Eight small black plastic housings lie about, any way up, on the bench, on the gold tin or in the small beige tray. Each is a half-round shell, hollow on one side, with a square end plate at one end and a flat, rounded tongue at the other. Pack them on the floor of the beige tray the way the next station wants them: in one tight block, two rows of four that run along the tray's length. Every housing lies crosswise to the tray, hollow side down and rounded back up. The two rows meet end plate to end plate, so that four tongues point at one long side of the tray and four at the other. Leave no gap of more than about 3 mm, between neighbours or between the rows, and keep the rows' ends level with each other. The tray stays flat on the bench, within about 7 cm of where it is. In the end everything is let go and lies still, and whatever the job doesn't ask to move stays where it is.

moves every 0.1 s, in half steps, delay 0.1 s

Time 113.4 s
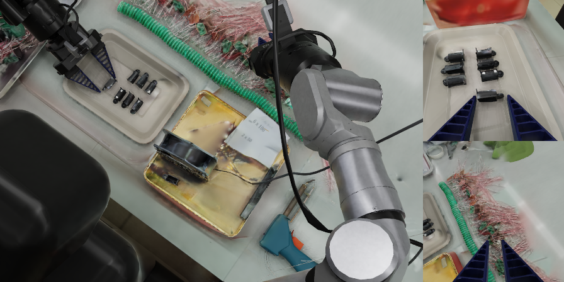C579 R526748351471571564591500541020e546668247 L443798341555560442430496429049e375707346

L503490493522510531500
L503488493522508531500
L502488496522506531500
L504490495522504531500
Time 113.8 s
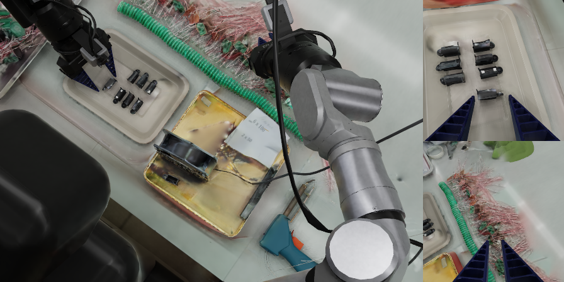C579 R526748351471571564591500541020e546668247 L443796341536580452429490431049e377694351

L504492495522502531500
L504496495524502530500
L504500495526502529500e564458514
L502502496527502528500
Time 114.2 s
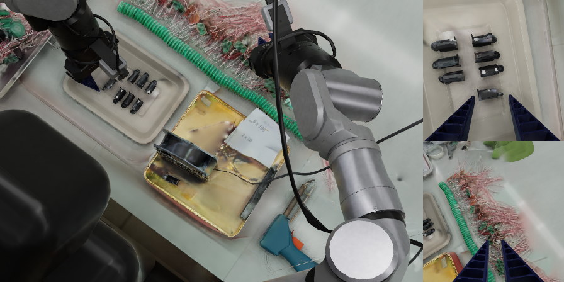C579 R526748351471571564591500541020e546668247 L443796340516593467432486428049e387684354

L502502499527502528500
L497504499527502528500
L498504501529500527500e559506496
L497504502531500526500e555518493
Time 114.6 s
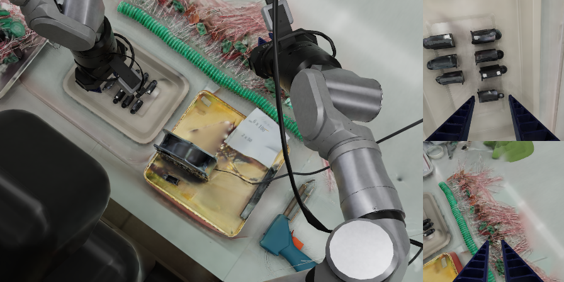C579 R526748351471571564591500541020e546668247 L443797341497599488436488424049e401681354

L501502497529500524500
L500502500531502523500
L499502503533502522500
L498502504530502521500e552542477
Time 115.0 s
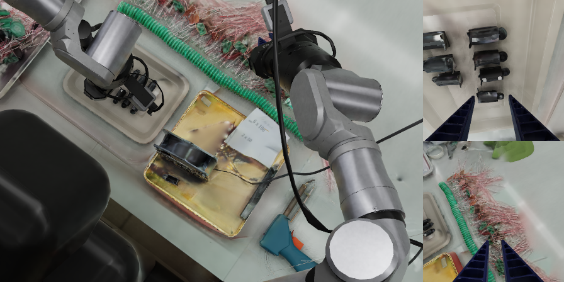C579 R526748351471571564591500541020e546668247 L442798340480598509438495422049e414685351

L500502507528502518500e542546476
L500506500514500507492
L503502501504500502492
L498500504501498502483
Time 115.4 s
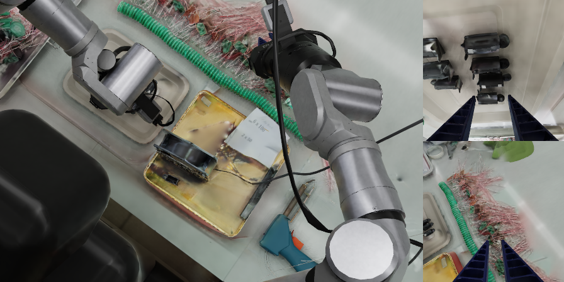C579 R526748351471571564591500541020e546668247 L443798341474594521437500422043e421690348

L498500504500500500487
L498500501500500500493e491510501
L498500501500500500495e491512501
L499494498500500500495
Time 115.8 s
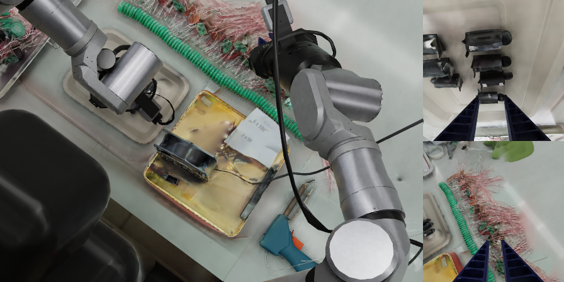C579 R526748351471571564591500541020e546668247 L442798341473594521437499422036e420690348

L501488502500500500495
L501480502500500500505
L501476502
L501484502
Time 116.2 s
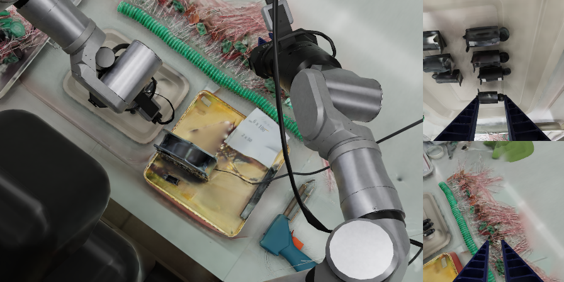C579 R526748351471571564591500541020e546668247 L442795341473594521437499422036e420690349

L501494502
hold
hold
L500492500489498490500
L501490497475496480500
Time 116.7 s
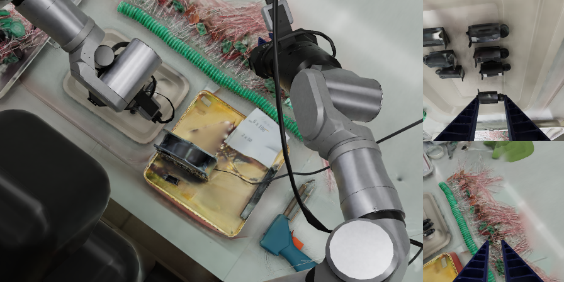C579 R526748351471571564591500541020e546668247 L443794341476595518437499422036e416688350

L500492493471496476500
L503496486471496476500
L503502486469498474500
L502504489471498473500
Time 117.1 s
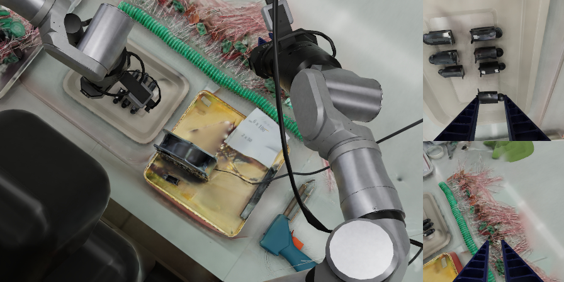C579 R526748351471571564591500541020e546668247 L443793339491600499438493422036e402684354

L498508494471496473500
L500508496473496472500
L499508503477496472500
L501508502477496472500
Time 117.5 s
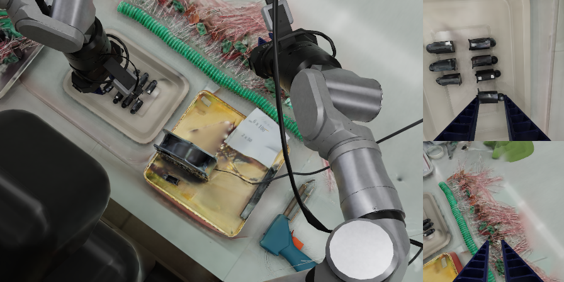C579 R526748351471571564591500541020e546668247 L444794337514596476436490424036e385685354

L499508503476496470500
L499508506478496469500
L498510508481494470500
L500508507481492470500
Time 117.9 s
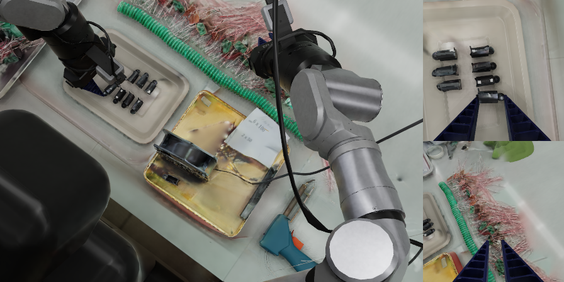C579 R526748351471571564591500541020e546668247 L445795337535585460435492425036e374690351

L497508507481490470500
L496508505482490469500
L495508503482490469500
L495506503482490469500
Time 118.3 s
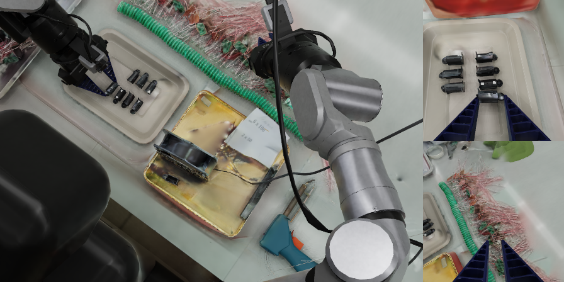C579 R526748351471571564591500541020e546668247 L445795337556568452437497422036e367700345

L496508505482488469500
L496508505482486469500
L496512505489490483500
L494516506e508512497
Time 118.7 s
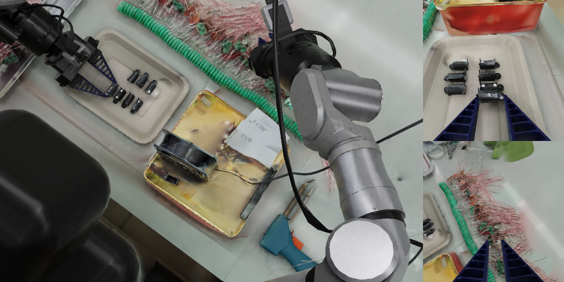C579 R526748351471571564591500541020e546668247 L445797337571550450443500418036e364710340

L498508504e508500505
L497506502
L498504501501500502514
L500502500500502500507
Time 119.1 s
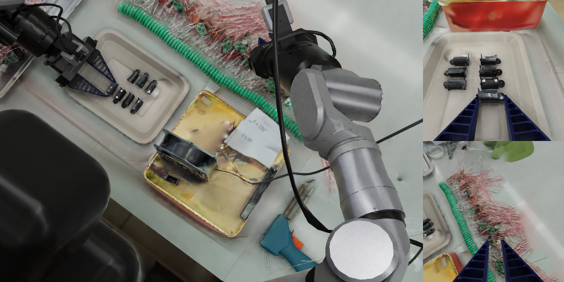C579 R526748351471571564591500541020e546668247 L445798337571550451443500418039e365711340

L499494498
L497490499
L498480501
L500474500
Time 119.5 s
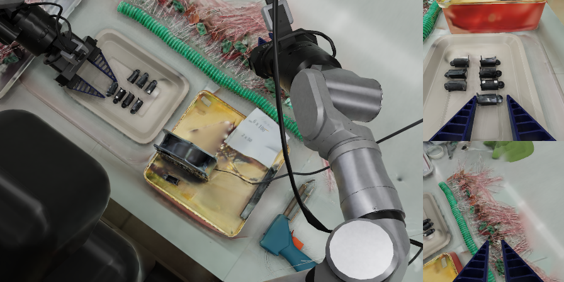C579 R526748351471571564591500541020e546668247 L445796337571550450442500418043e365710340

L500470500502500499483
L502468499502500499483
L502480499500500500489
L502494499
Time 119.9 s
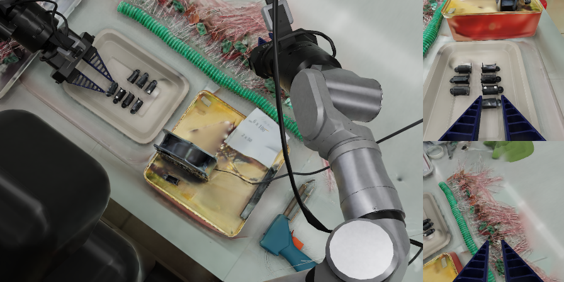C579 R526748351471571564591500541020e546668247 L445791337571550450442500418027e362706341

hold
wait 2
L504488473498492497500
L506476446496484490500
L501476438495486492500
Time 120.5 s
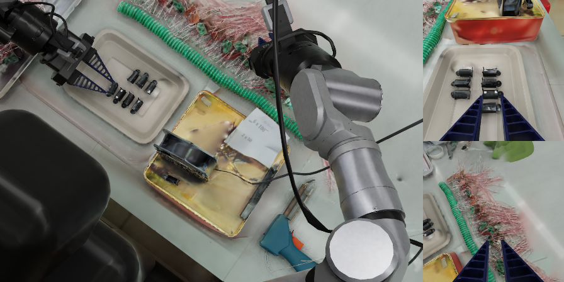C579 R526748351471571564591500541020e546668247 L446788333575547454448501415027e358704339

L503476438495486492500
L507472436496484490500
L506472427495484492500
L507472429495486492500
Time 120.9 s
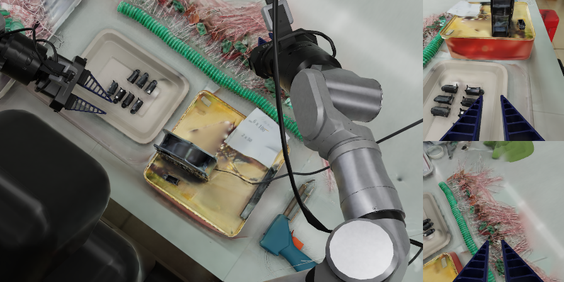C579 R526748351471571564591500541020e546668247 L447783320583542462458502409027e348702332

L510470430495486492500
L511472431495484492500
L520472430494484490500
L525474432492482491500
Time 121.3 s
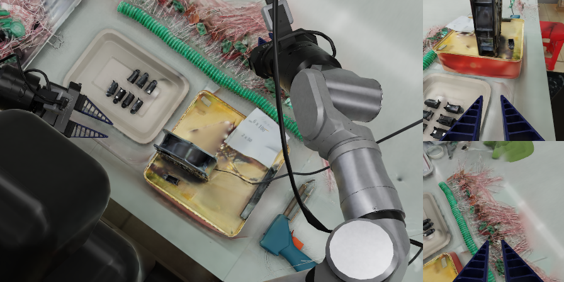C579 R526748351471571564591500541020e546668247 L450778307589535470468502405027e342704323

L527476435495482492500
L539482442497490495500
L550488449
L556490455499500498500
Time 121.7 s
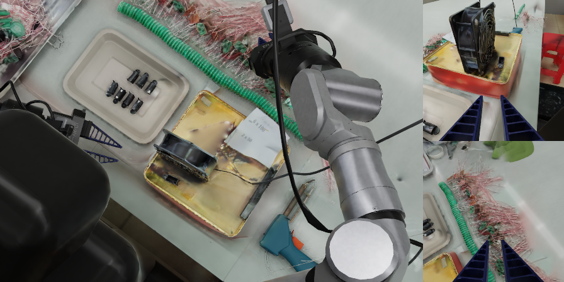C579 R526748351471571564591500541020e546668247 L458775295592532477476500403027e340711315

L556494462
L551498472
L541500479
L531500482
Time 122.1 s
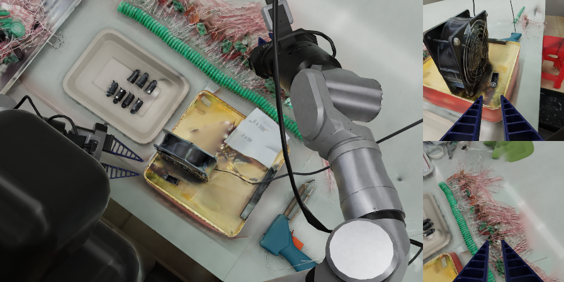C579 R526748351471571564591500541020e546668247 L468775289592531477476500403027e346718316

L523502488
L519502493
L517504494
L515502493
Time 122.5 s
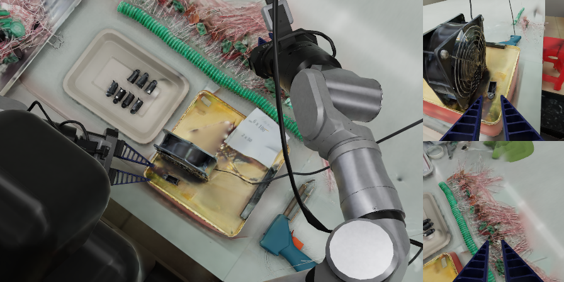C579 R526748351471571564591500541020e546668247 L473775287592531477476500403027e349722316

L511502495
L510502496
L510504496
L508504495
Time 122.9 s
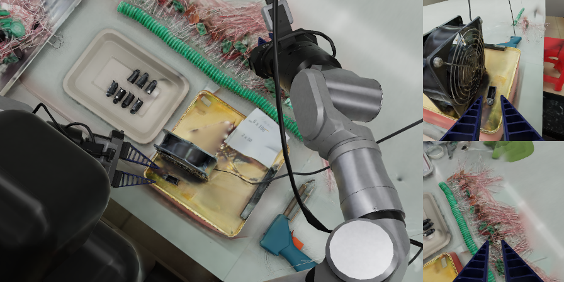C579 R526748351471571564591500541020e546668247 L475775286592531477475500403027e351724317

L510502496
L505502497
Le499504491
hold
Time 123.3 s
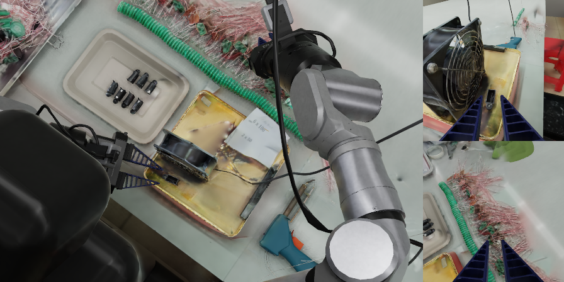C579 R526748351471571564591500541020e546668247 L476775285592531476475500403027e352725317

hold
hold
hold
hold
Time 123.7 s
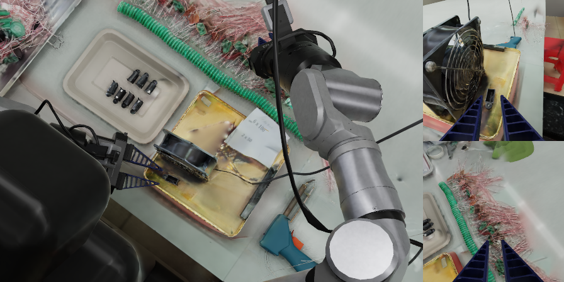C579 R526748351471571564591500541020e546668247 L476775286592531477475500403027e352725316

hold
L510516501
L520534502499502498500
L519534500
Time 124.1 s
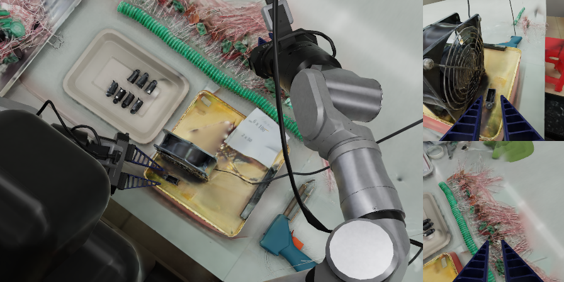C579 R526748351471571564591500541020e546668247 L478778286592530476475500403027e354726316

L514530500
L511520498
L508514497
L503506498
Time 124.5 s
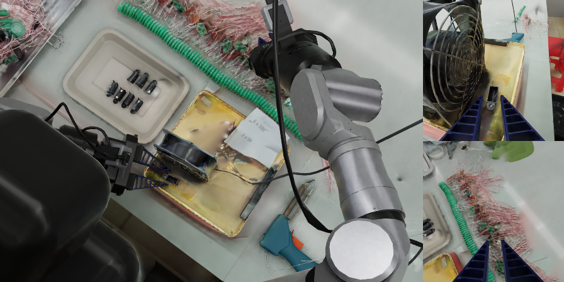C579 R526748351471571564591500541020e546668247 L480783286592530476475499403027e357729315

L502502499
L500502500502502499482
L499502498502502499482
L499500498501502502490
